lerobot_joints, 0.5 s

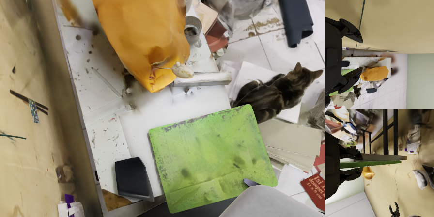R joints 24 -38 56 -66 58 15 -80, 128 -204 9, 88 47 6, -6 -3 100, 27. L joints -1 161 17 -80 171 67 12, 485 228 660, 57 -9 -82, -16 -99 0, 92. Camera 212 38 1029, 23 -11 -97, -45 -89 0
{"right_j1.pos": 24.1, "right_j2.pos": -37.8, "right_j3.pos": 55.7, "right_j4.pos": -65.6, "right_j5.pos": 58.3, "right_j6.pos": 15.3, "right_j7.pos": -79.8, "right_grip.pos": 30, "left_j1.pos": -1.1, "left_j2.pos": 160.7, "left_j3.pos": 17.0, "left_j4.pos": -79.5, "left_j5.pos": 170.9, "left_j6.pos": 66.6, "left_j7.pos": 12.3, "left_grip.pos": 100}

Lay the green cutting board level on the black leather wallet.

{"right_j1.pos": 24.7, "right_j2.pos": -36.3, "right_j3.pos": 51.7, "right_j4.pos": -66.3, "right_j5.pos": 61.2, "right_j6.pos": 13.8, "right_j7.pos": -77.5, "right_grip.pos": 31, "left_j1.pos": -1.1, "left_j2.pos": 160.7, "left_j3.pos": 17.0, "left_j4.pos": -79.5, "left_j5.pos": 170.9, "left_j6.pos": 66.6, "left_j7.pos": 12.3, "left_grip.pos": 100}
